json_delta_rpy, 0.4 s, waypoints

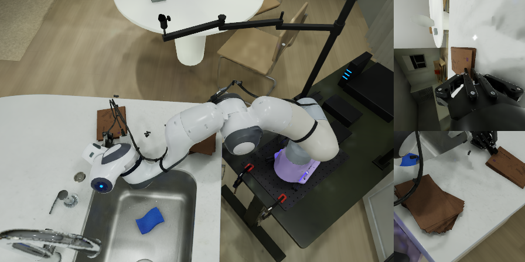R 604 -523 25, -35 -79 -50, 21 46 -86, 15. Camera 681 196 1039, -33 -44 -84, -81 59 1

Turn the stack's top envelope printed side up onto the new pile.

{"arm": {"position": {"x": -0.1, "y": 37.9, "z": 41.9}, "rotation": {"roll": 1.1, "pitch": -0.9, "yaw": -1.3}, "grip": 0.18}}
